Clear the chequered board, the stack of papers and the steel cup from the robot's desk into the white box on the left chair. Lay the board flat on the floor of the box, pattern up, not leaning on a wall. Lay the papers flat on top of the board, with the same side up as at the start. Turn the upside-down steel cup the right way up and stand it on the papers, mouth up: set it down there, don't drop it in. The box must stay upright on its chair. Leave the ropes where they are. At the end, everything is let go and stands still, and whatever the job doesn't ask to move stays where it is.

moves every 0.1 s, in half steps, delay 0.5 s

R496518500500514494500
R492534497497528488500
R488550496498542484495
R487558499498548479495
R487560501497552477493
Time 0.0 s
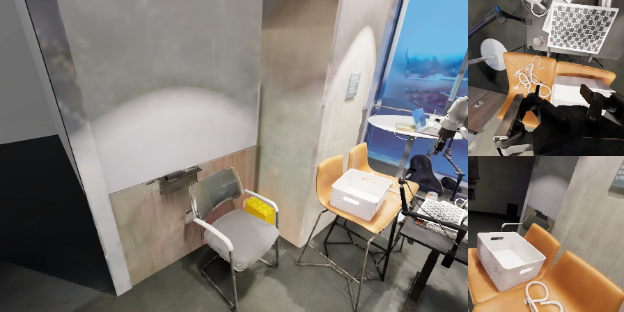C525 R811650579502598519436516425085e888582474

R489556505497552477500
R487552505497552477500
R486546508495552478500
R486544508494552476500
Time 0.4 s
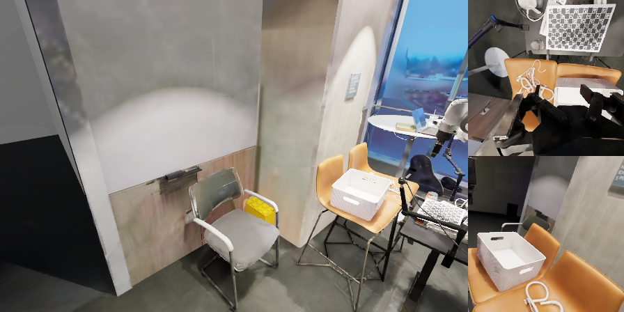C525 R810654578508598517428517433082e884580476

R485544506494554476500
R485544506494554476494
R484544504496554474494
R484544504496552474493
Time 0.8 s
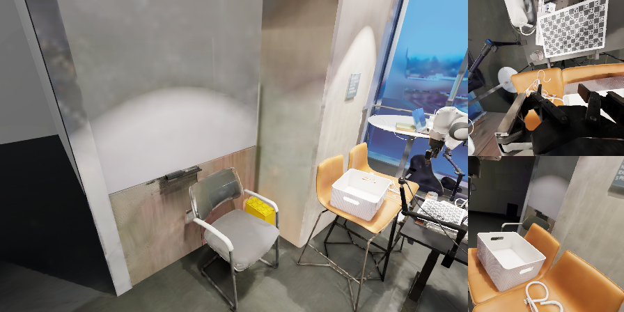C525 R808664577519597513417523450077e875576480

R483544505496552474500
R483544505494552474500
R482546508494552474500
R482546508494552474496
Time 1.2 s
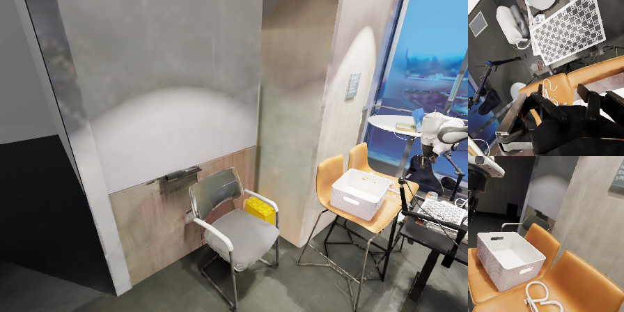C525 R806674576532595503409531474073e864572491

R481546506496552474500
R481546506496552474494
R480546504496552474500
R480546504494552474500
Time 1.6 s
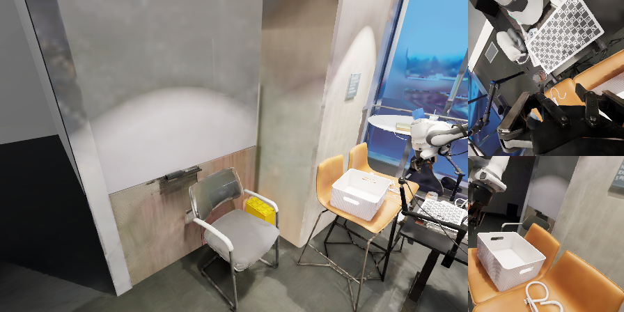C525 R804682575540591492408540497069e855570503

R477546503494552476500
R477546501493552477500
R475546497493554477500
R476546495491552478494
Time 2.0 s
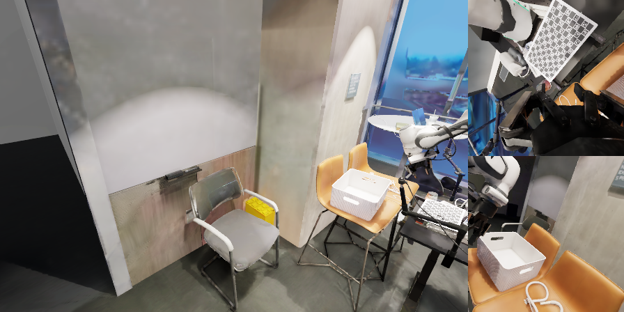C525 R802691575546586479415549519063e848572518

R478548494492552480494
R488556488492544482494
R498560479493538483500
R508566473495526487500
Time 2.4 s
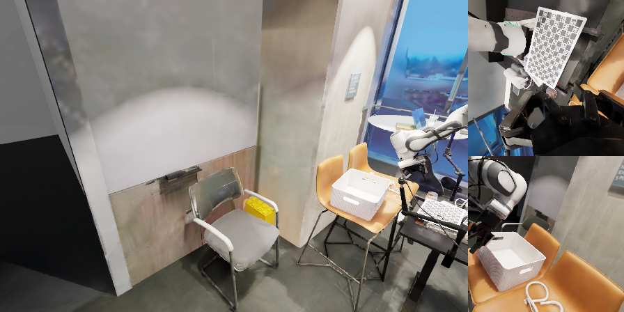C525 R800699574548581467427558537061e842576530

R511566469497518493500
R515560468498514496500
R517550469499510498500
R517538473501508497500
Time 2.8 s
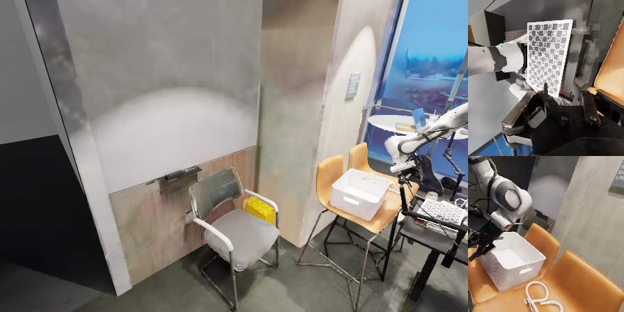C525 R799709573546576454443565550055e838581541

R514528477501506497500
R511522480
R511518485
R510516487
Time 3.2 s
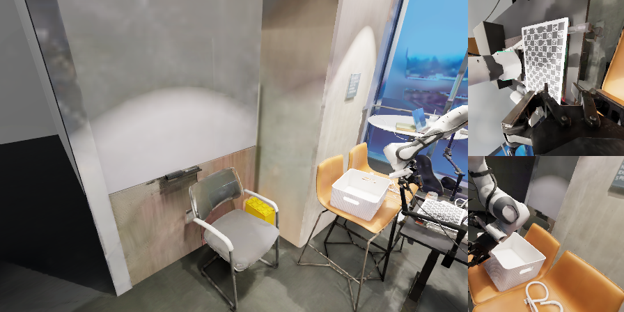C525 R801719569545573449449568553054e835585546

R511514489
R509514490
R509514490
R508510492
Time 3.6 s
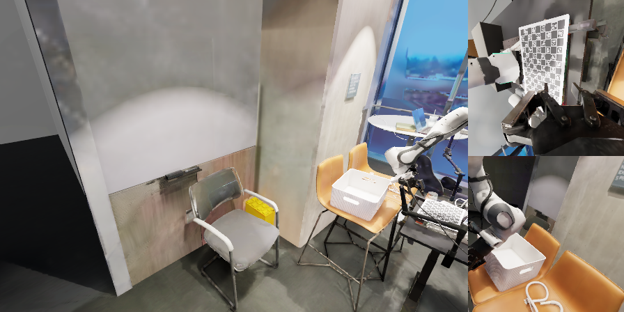C525 R803724566545573448450568553054e835586548

R506506493
R505502496
hold
hold
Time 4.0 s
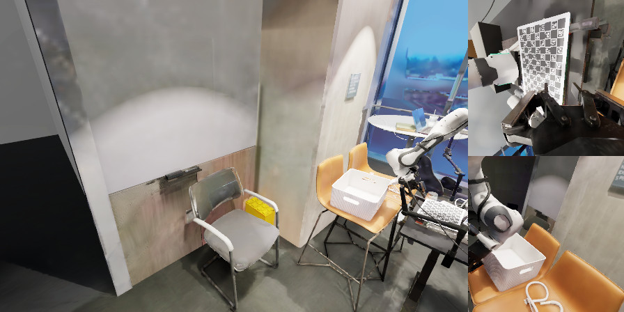C525 R804727564544573448450568553054e835586548

hold
hold
hold
hold
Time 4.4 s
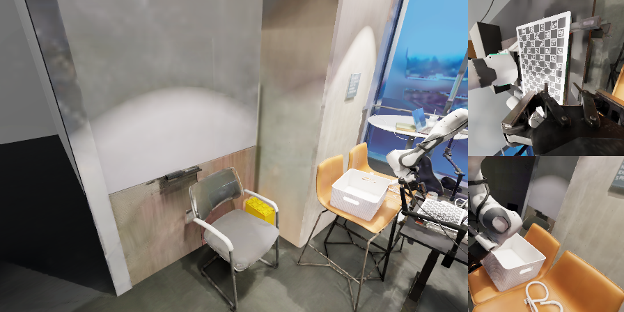C525 R805728563544573448450568553054e835586548

hold
hold
hold
R509514490
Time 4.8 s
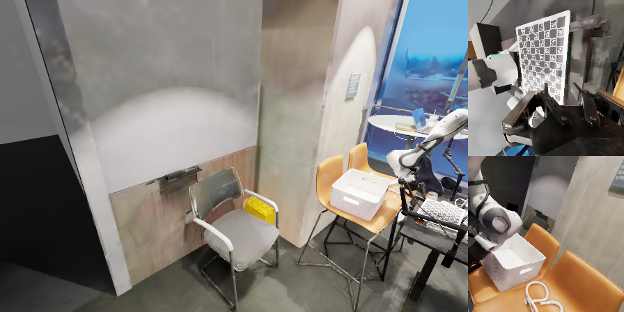C525 R805728563545573448451569554054e834586548

R517530478
R517528478
R520534474
R519534477
R516532480
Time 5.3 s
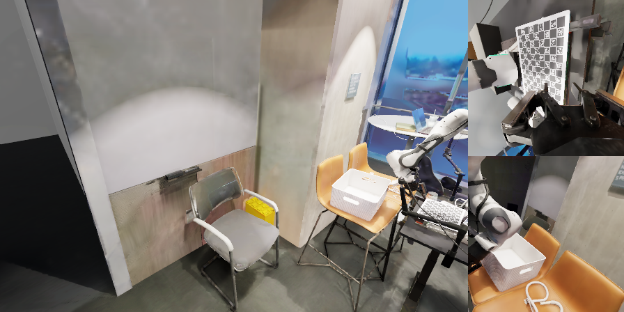C525 R805728563545573448452569554054e834586548

R515532483
R512530486
R511528489
R508522492
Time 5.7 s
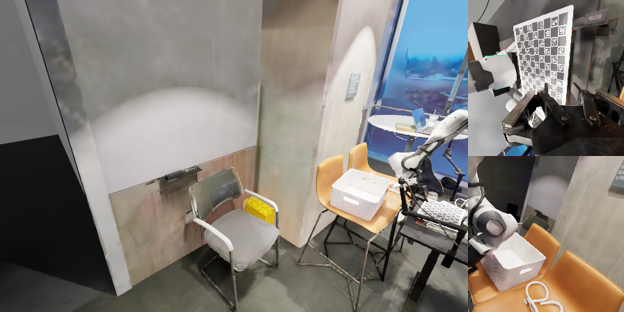C525 R808732560544573448452568555054e834586548

R508520492
R508520494
R508522492
R510522494
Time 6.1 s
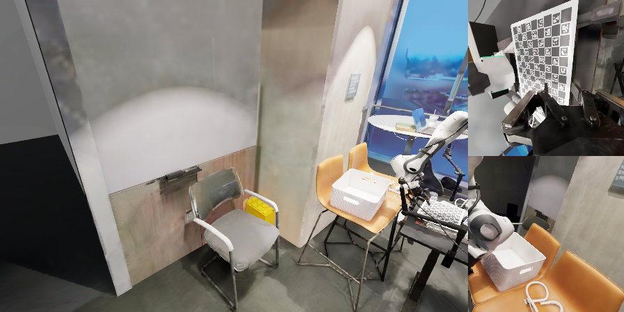C525 R810736557544573448452568555054e834587549

R507518497
R504514500
R503510503
R502510504
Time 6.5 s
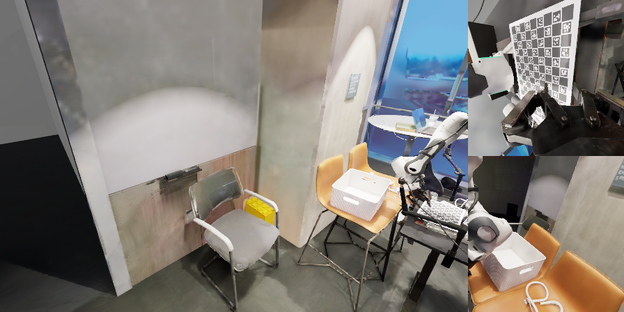C525 R811738556543573448452568555054e834587549

R502510504
R502508504
R499506503
R497504503
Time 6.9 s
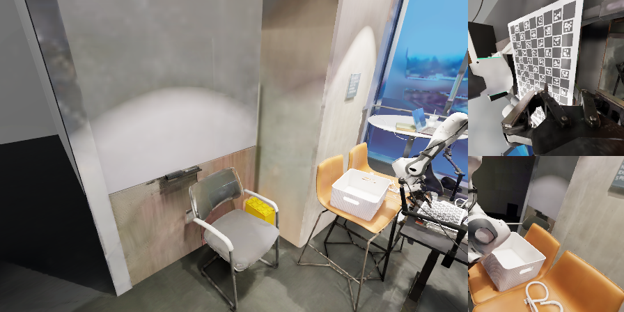C525 R812739554543573447452568555054e833588550

R495502504
R495500504
R497498503
hold
hold
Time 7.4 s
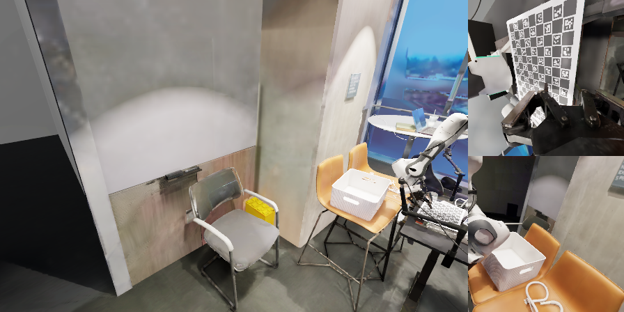C525 R812740554544573448452568555054e833588551

hold
hold
R498496501500500500482
R495494504500500500482
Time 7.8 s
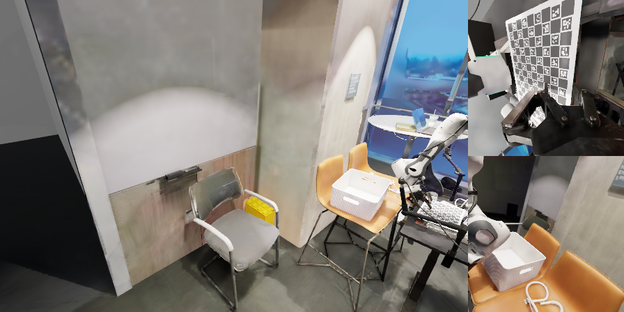C525 R812740555544573448451568555054e833589551

R492482508500500500474
R491472510500500500484
R492450508499500498484
R493436505500500500489
R496420502502500504485
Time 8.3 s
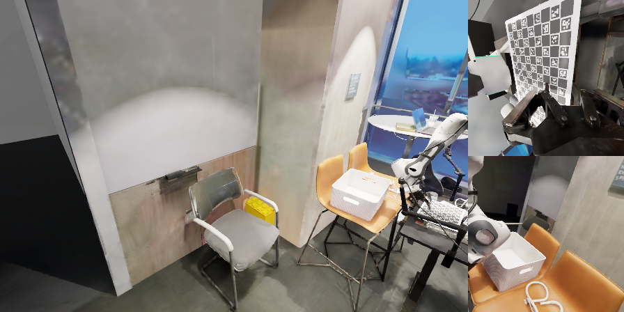C525 R812740555544573448451568555045e833589551

R498404496502502506487
R505392487500502506479
R512386478501500508482
R522384465501500508485
